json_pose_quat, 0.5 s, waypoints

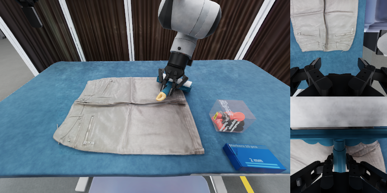R 480 -83 42, -45 28 -85, -51 -86 -2, 27. L 331 253 310, 0 1 -100, -100 -3 0, 85. Camera 84 -10 361, 74 4 -67, 5 -100 -1
{"right": {"position": [0.480, -0.083, 0.042], "rotation": [0.082, -0.929, 0.249, 0.262], "gripper": 0.027}, "left": {"position": [0.331, 0.253, 0.310], "rotation": [0.003, -0.716, 0.698, 0.004], "gripper": 0.085}}

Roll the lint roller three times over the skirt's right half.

{"right": {"position": [0.510, -0.103, 0.077], "rotation": [0.070, -0.930, 0.243, 0.267], "gripper": 0.000}}
